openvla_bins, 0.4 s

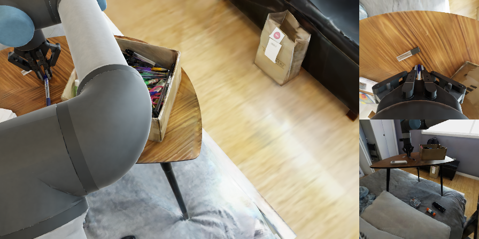R -354 -123 951, 4 60 80, 97 -22 12, 10. Camera 788, 0 -49 -87

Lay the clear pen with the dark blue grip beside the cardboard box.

128 118 109 128 128 128 172
